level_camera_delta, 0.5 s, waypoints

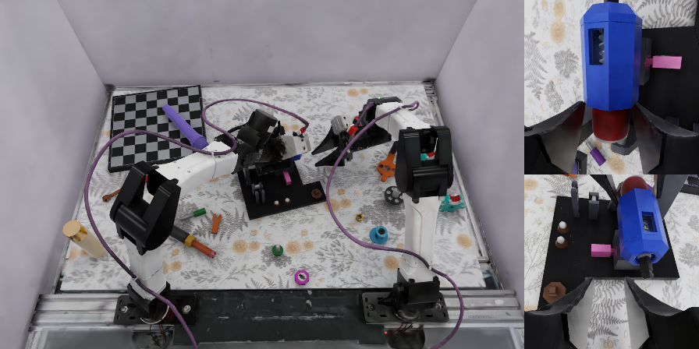R 136 855 568, -96 23 -17, -21 -14 97, 32. L 4 853 576, 46 74 49, 23 43 -87, 53. Camera 963, -2 86 51, 100 2 0

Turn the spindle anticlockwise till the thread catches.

R500500500500500500501 L489502499469498495499
